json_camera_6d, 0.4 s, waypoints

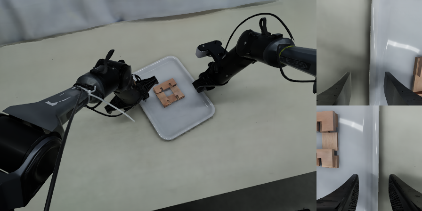R 144 -61 708, -34 35 87, 83 -33 45, 33. L -64 -13 699, 15 27 95, 84 -54 1, 33. Camera 653, 0 -43 -90
{"right": {"position": [0.144, -0.061, 0.708], "rotation": [-0.450, -0.875, 0.179, 0.828, -0.333, 0.451], "gripper": 0.033}, "left": {"position": [-0.064, -0.013, 0.699], "rotation": [-0.518, -0.798, 0.307, 0.841, -0.540, 0.014], "gripper": 0.033}}

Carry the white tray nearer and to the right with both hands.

{"right": {"position": [0.136, -0.053, 0.729], "rotation": [-0.442, -0.879, 0.180, 0.832, -0.326, 0.448], "gripper": 0.032}, "left": {"position": [-0.059, -0.017, 0.710], "rotation": [-0.520, -0.801, 0.298, 0.838, -0.545, -0.002], "gripper": 0.032}}
